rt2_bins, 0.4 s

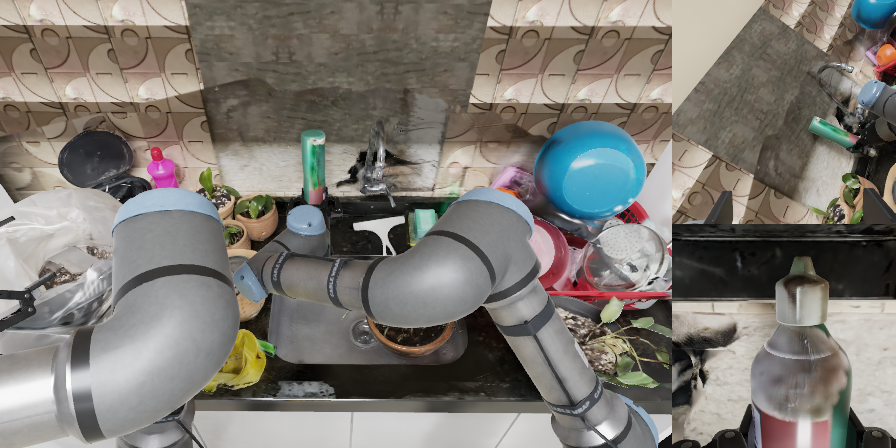R 761 107 137, 100 3 -7, -3 100 0, 58. L 263 460 482, 82 -55 -11, -39 -42 -82, 87. Camera -155 46 957, 70 0 -72, 1 -100 0

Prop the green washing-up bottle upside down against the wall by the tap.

0 132 127 121 128 128 126 203 128 128 128 128 128 128 0
